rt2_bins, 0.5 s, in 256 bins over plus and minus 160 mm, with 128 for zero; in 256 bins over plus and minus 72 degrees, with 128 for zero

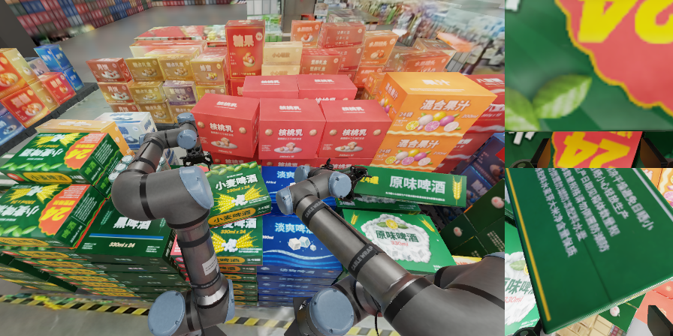R 400 -477 1223, 13 -92 -38, 42 -30 86, 88. L 629 262 1094, -14 -4 -99, -25 97 -1, 87. Camera -120 -32 1865, 71 2 -71, -1 -100 -3

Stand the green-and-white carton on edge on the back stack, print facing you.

0 128 128 128 128 128 128 1 128 128 128 128 128 128 2
